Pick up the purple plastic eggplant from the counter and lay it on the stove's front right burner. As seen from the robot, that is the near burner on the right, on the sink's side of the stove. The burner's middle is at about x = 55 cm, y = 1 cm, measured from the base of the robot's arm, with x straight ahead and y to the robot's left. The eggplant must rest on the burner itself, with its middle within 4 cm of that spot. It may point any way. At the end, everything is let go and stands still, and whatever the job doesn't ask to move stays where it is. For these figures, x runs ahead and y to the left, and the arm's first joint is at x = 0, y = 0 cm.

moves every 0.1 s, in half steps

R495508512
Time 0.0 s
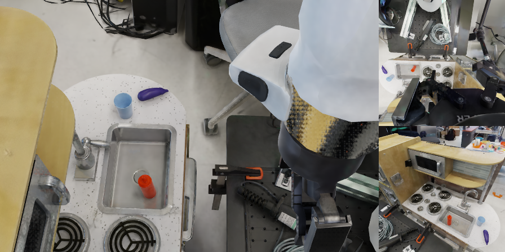C561 R532620291505599490504490401087e648558310

R490518524
R479536550501496502500
R470552575501494502500
R459574606503492501500
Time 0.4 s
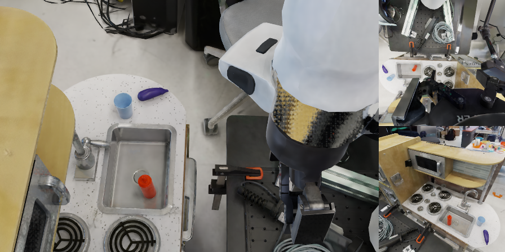C561 R529625297504599490504490401087e647557311

R453590625503490501500
R448600636503490501493
R446604637503488501493
R445606638504488500492
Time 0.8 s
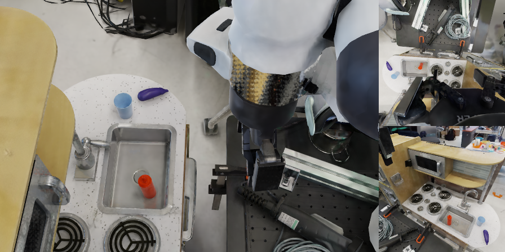C561 R522639316504600491508491401080e638553311

R444604637504488500500
R444606637504488500500
R444606637504486500500
R443608639504486500500
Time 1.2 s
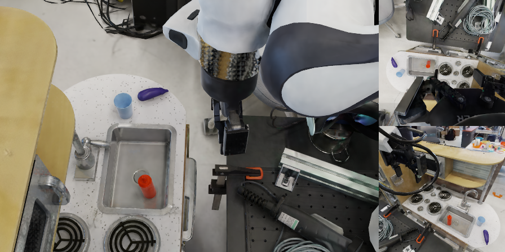C561 R515653333503600492512492401078e625548313

R441606640504486500500
R438606642506488499493
R434606644506488499493
R430610641506488499493
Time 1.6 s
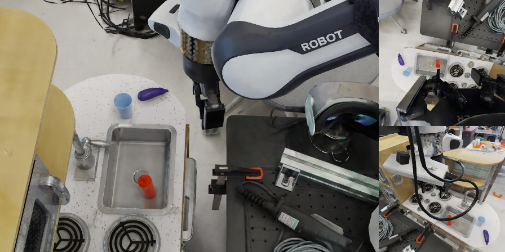C561 R508671354502600494518494402070e603547318

R429612640504488498500
R429616638504488498500
R427618639504488498500
R427622639504488500495
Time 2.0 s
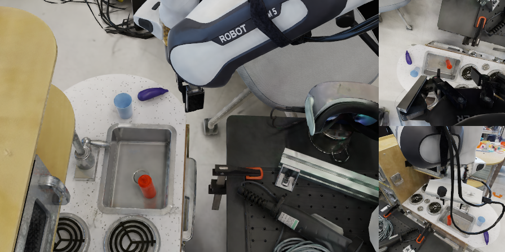C561 R500687372502600496522496403068e580552323

R426624637504488500495
R425628635503486501494
R422630630503486501500
R420634627501488502495
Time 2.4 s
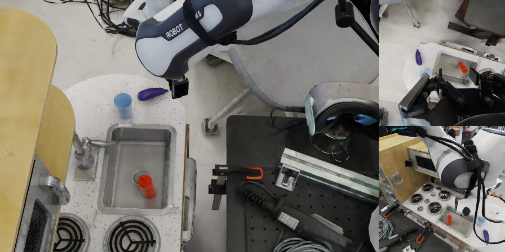C561 R493705390502600498527497404062e560565331

R419636625502488504500
R419640620502488504495
R419644616503488505500
R421638603501490506500
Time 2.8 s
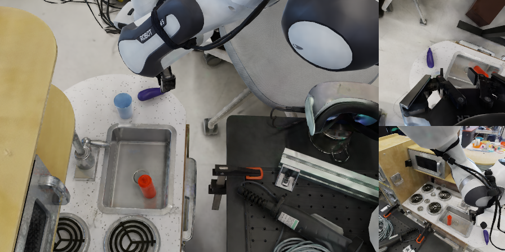C561 R485724406503600500532499405057e547583342

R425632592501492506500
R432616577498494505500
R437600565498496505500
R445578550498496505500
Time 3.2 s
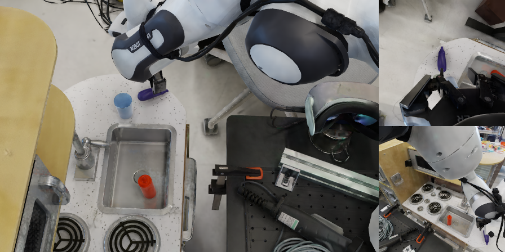C561 R479741416502600501534500406057e541600350

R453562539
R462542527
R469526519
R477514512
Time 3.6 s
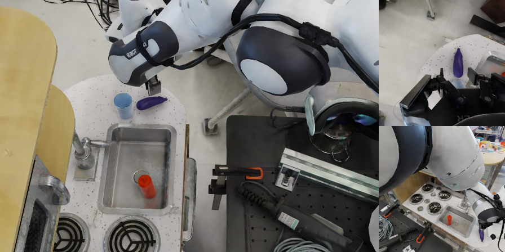C561 R476748419501600502534501406057e539609352

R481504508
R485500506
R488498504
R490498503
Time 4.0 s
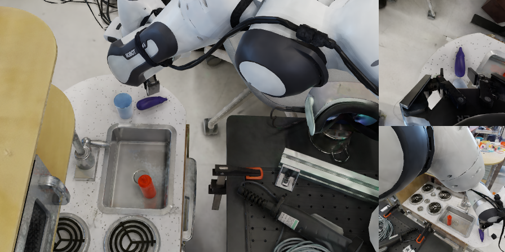C561 R475748420501600502535502406057e539611352

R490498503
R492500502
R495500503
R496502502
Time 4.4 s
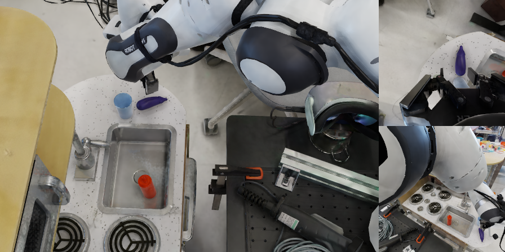C561 R474748420500600500535500406057e540611354

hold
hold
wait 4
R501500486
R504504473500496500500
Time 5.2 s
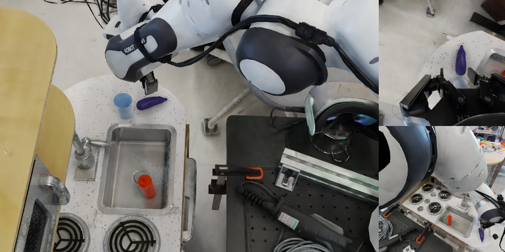C561 R473749420500600499535499406057e540612354

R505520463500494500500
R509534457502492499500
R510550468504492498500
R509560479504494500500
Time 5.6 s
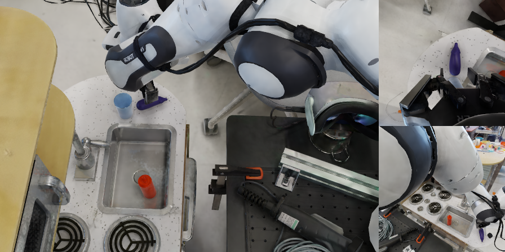C561 R473752415500600497538498407057e539613353

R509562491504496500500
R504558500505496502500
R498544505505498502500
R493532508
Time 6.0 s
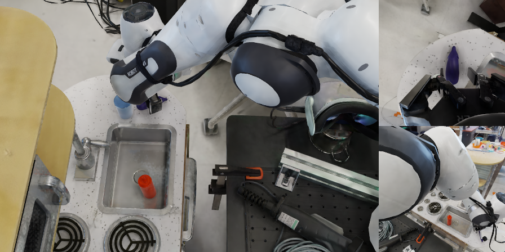C561 R475761413501600498540497408057e538618353

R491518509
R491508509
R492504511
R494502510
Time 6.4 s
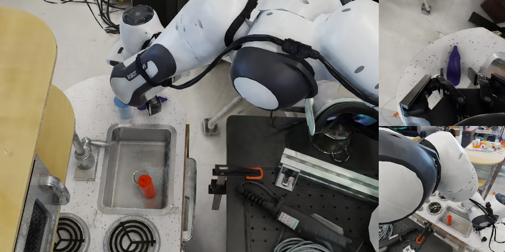C561 R475763413501600498540498408057e538620353

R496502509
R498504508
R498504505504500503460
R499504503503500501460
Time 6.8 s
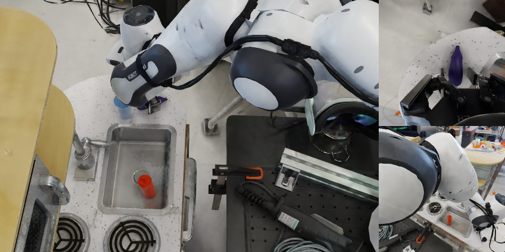C561 R474763414500600499540499408050e538621353

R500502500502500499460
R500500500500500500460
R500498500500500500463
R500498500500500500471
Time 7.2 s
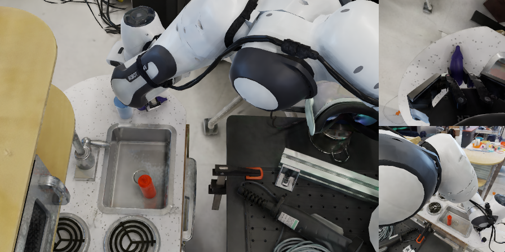C561 R474763414500600499540500408027e538621353

R503500501500500500472
R503500501500500500472
R503486501500500500472
R505474502
